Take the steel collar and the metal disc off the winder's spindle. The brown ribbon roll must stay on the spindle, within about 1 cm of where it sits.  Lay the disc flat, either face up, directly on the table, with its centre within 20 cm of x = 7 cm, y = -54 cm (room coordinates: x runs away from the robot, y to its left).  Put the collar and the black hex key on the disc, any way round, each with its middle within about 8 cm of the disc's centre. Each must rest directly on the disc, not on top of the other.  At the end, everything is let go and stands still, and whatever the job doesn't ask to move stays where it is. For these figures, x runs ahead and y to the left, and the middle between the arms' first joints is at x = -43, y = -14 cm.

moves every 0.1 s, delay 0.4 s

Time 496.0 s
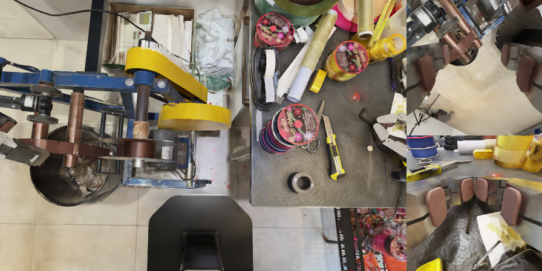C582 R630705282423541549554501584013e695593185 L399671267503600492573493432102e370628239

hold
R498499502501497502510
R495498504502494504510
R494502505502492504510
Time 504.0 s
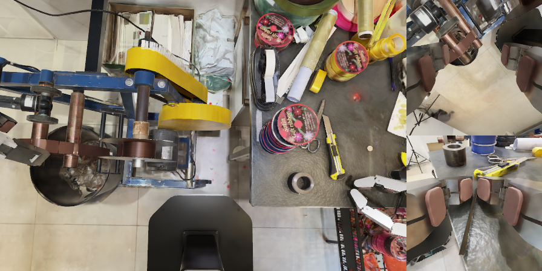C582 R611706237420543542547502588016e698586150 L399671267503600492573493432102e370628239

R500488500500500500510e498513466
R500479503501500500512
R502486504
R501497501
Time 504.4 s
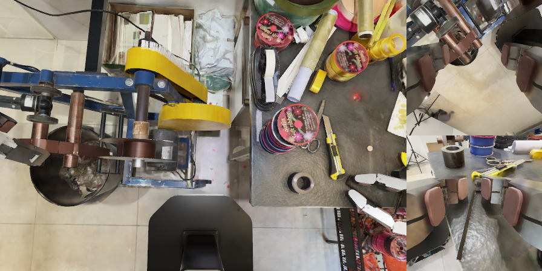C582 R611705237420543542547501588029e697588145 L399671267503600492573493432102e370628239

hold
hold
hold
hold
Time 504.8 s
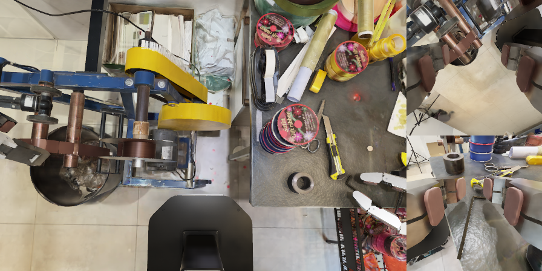C582 R612700238420543542547500588041e697590137 L399671267503600492573493432102e370628239

hold
hold
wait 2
R493483508490501501506
R487465515480501501506
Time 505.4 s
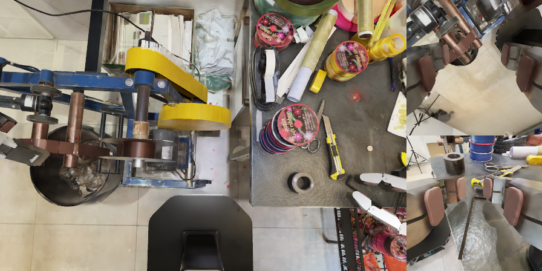C582 R612700238420543542547500588041e697589137 L399671267503600492573493432102e370628239

R484459517479501500506
R483460518480502499507
R480462515480503498506
R479462515480504498507
R476463514481505497506
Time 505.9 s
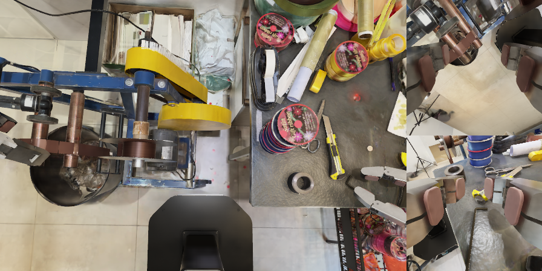C582 R607688242420551533549524584051e697584141 L399671267503600492573493432102e370628239

R474465512482506496508
R472466511483507496507
R470468510482509496508
R467471508483510495507
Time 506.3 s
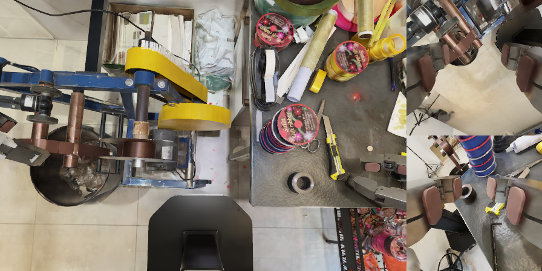C582 R598673248424562520557549566061e697579150 L399671267503600492573493432102e370628239

R466474506484511494509
R464477504485512494508e481467534
R463479504486512494508e476462532
R463482502487513494507
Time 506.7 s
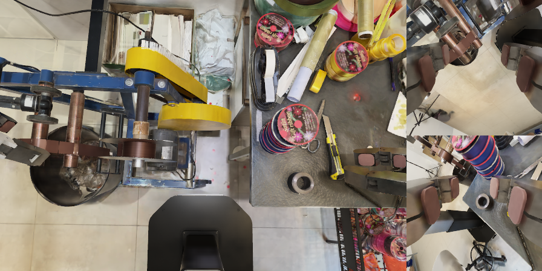C582 R585659252430570511568561540072e695573164 L399671267503600492573493432102e370628239

R461485501487515495508
R461489499487516495508
R460491499488516494507
R458494498488516495507e457460521
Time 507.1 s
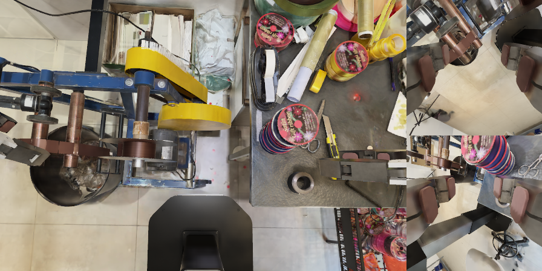C582 R570650254438578508578562509083e686560179 L399671267503600492573493432102e370628239

R458497498489516496507
R459500498490517495506
R457502497490518496500
R456505497490518497500
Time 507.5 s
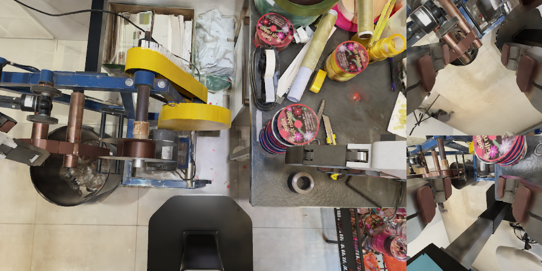C582 R551646253445583506580555475095e671546189 L399671267503600492573493432102e370628239

R456507497490518497500
R456509497490519497500
R456510498491519498500
R455512498491518499500
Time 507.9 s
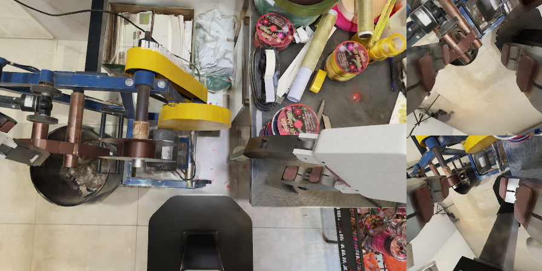C582 R533646252451587507570544445101e651533196 L399671267503600492573493432102e370628239

R455514498491519499500e440487502
R454517499491519499500e438490500
R454519500492519500500
R453521500492519501500
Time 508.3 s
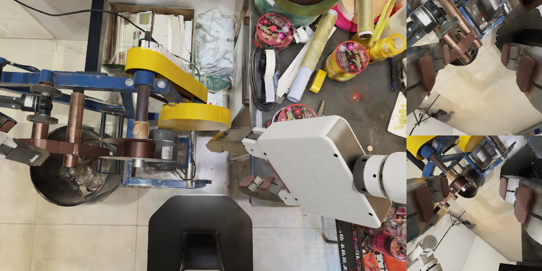C582 R513650252454589507550532420101e628525200 L399671267503600492573493432102e370628239

R453522500491519501500
R456522501492518501500
R459521501493516501500
R465519502494513501500
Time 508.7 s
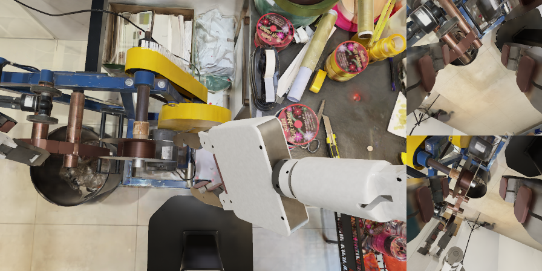C582 R492656252456589509521521405101e604523201 L399671267503600492573493432102e370628239

R470517502495511501500
R484510501498506501500
R497504500
hold
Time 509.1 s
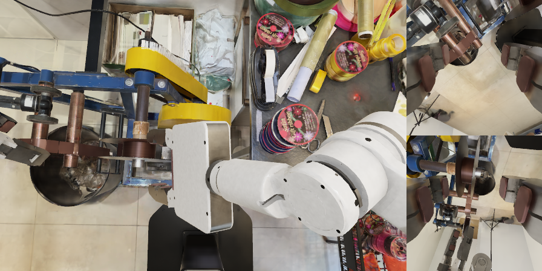C582 R474665254456589510496509401101e586527203 L399671267503600492573493432102e370628239

hold
hold
R498504500500499500473
R497508500499499499473
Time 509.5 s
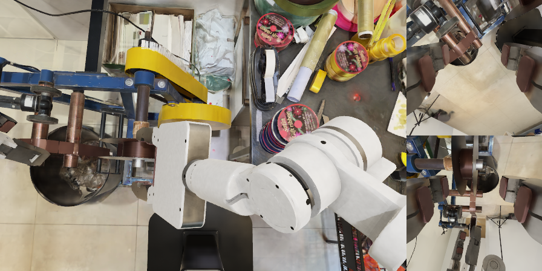C582 R469667255455589511489507401101e580529203 L399671267503600492573493432102e370628239

R495511501500500499477
R494512502502501500481
R493516501503501500490e494506504
R492519502503501500493e490507504
R490521500503502500496
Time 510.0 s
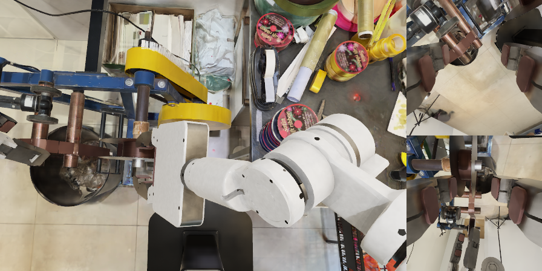C582 R468669254456589510490507401062e578530204 L399671267503600492573493432102e370628239

R490523500504502499500
R490523499503501499500
R490523499
R490523499500500500496e490515512
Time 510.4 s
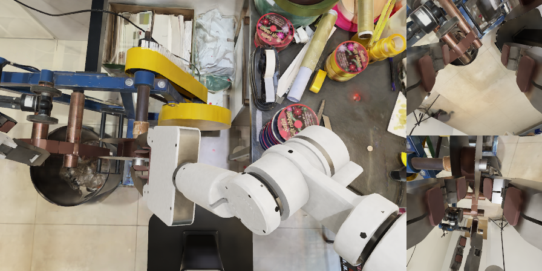C582 R464677257456588517488513402036e573533206 L399671267503600492573493432102e370628239

R490522499e492516513
R492516499
R495510499
R498505498499500500496
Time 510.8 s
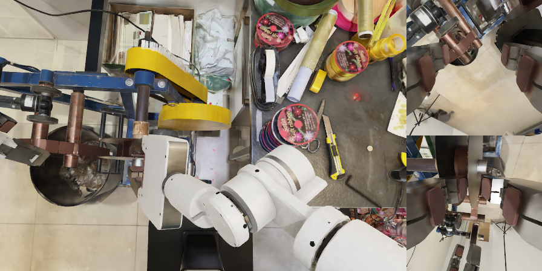C582 R460687256457588519486515402032e566538206 L399671267503600492573493432102e370628239

R499503497
R499501497498499500495
R500501496497498500494e510506514
R499501497497499501493e510507515
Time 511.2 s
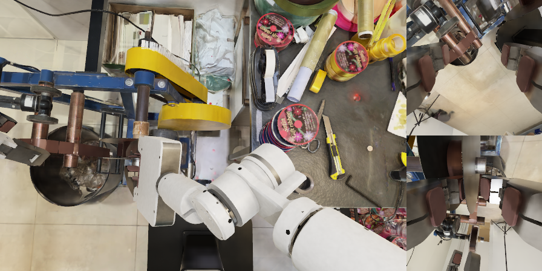C582 R457691256457588519487514402030e564542210 L399671267503600492573493432102e370628239

R498500498497499501494
hold
hold
hold
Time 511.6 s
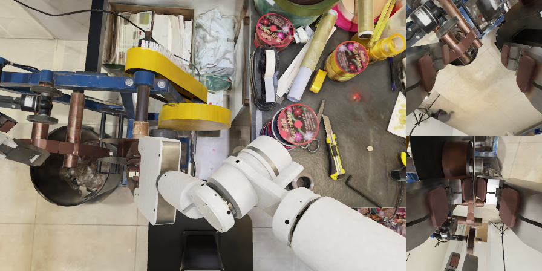C582 R458693254457589515489511401013e566544213 L399671267503600492573493432102e370628239

hold
hold
hold
R500499500
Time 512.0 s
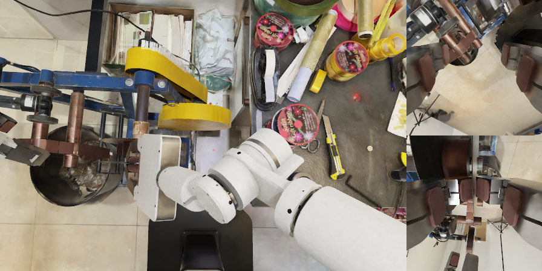C582 R457692255456589514489510401013e567545215 L399671267503600492573493432102e370628239

R500498499
R500498499
R500498499
hold
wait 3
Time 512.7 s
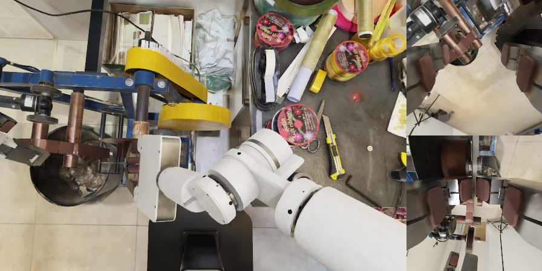C582 R457692254456589513490510401013e567544214 L399671267503600492573493432102e370628239

R500499500
R500498499
hold
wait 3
R500499500
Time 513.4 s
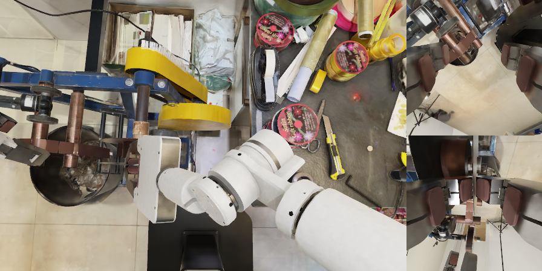C582 R457691254456589513490510401013e567544214 L399671267503600492573493432102e370628239

R500498500
hold
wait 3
R500501497499499500500
R500503494498499500500
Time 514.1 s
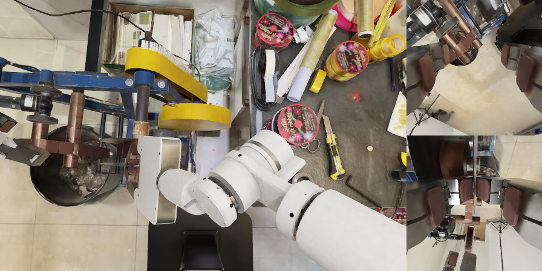C582 R457691253456589513490509401013e567544214 L399671267503600492573493432102e370628239

R500502491
R499501487499499500500
R500500485
R501499486
R507498486
R512497487499500500500
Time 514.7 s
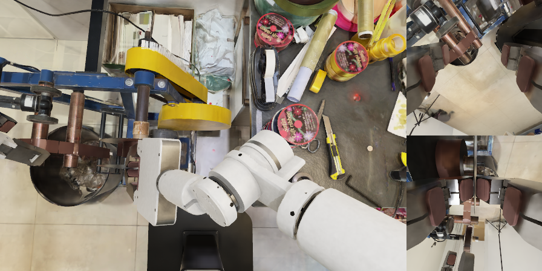C582 R457692250456589511491507401013e568543214 L399671267503600492573493432102e370628239

R525489493498498500500e529491508
R537481499499496500500e544487510
R542475502499497500500
R543472502499497500500
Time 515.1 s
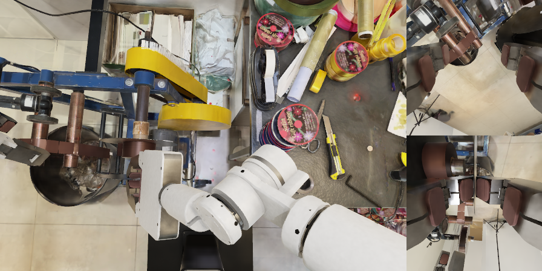C582 R459691244456589510491506401013e570541213 L399671267503600492573493432102e370628239

R545469502
R547466503
R549465502499500501500
R549465503
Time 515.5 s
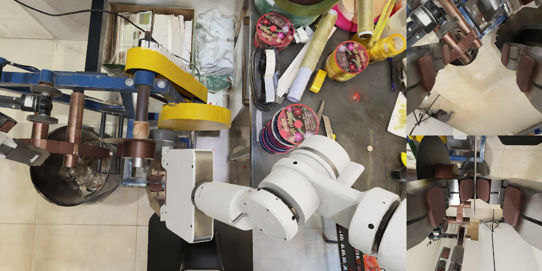C582 R477682243456590505496504400013e589534213 L399671267503600492573493432102e370628239

R549465504499500501500
R549466503
R549470503499500500500e542492472
R551473504e539495473
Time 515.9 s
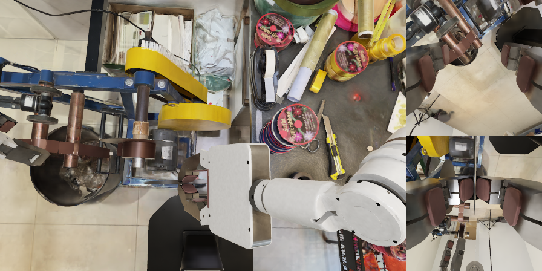C582 R498667243456590504497503400013e611527207 L399671267503600492573493432102e370628239

R553477505
R553480504499500501500
R554484503
R555487504501500500500e536506472
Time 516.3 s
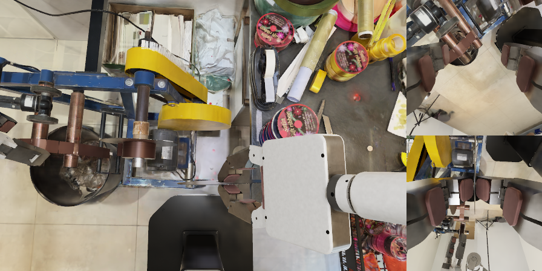C582 R521655243457590502499501400013e631524197 L399671267503600492573493432102e370628239

R556490506e534507471
R558494505501500501500
R559497505
R558497505501500500500
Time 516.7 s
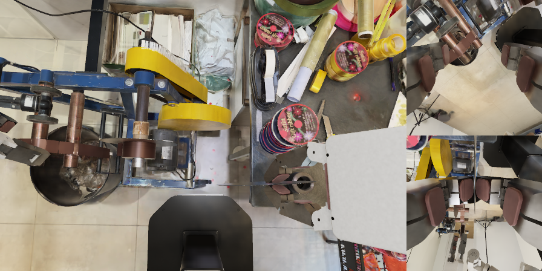C582 R542649242456590500500500400013e647526187 L399671267503600492573493432102e370628239

R558497505e525514477
R558497504501499501500e522514478
R559498505
R558498506
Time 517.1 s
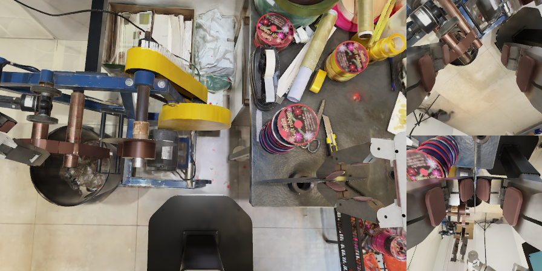C582 R571647244457590501501502400013e663532175 L399671267503600492573493432102e370628239

R551500510
R544502515
R537505521504499501500
R530507525508499501500
